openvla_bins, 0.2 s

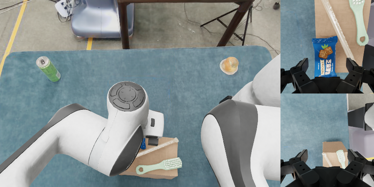R 218 109 527, -3 46 89, -11 88 -46, 85. L -30 150 649, -2 45 89, -10 89 -45, 80. Camera 864, 1 -40 -91

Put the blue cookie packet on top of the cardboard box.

128 128 128 128 128 128 254 115 118 106 127 124 120 254
